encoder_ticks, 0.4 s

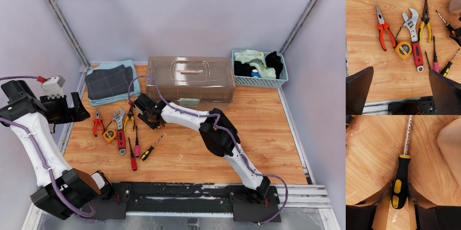R joints 56 136 111 -35 8 -2, 327 129 19, 38 31 -87, 79 -59 14, 25. L joints 39 68 75 -67 32 25, 237 392 244, 66 -15 -74, 1 -98 20, 88. Camera -114 12 854, 50 2 -86, 2 -100 -2
2684,3598,3307,1651,2142,2024,25,2488,2816,2906,1284,2412,2337,88

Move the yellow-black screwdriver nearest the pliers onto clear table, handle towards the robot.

2685,3547,3340,1564,2184,2078,14,2488,2816,2906,1284,2412,2337,88
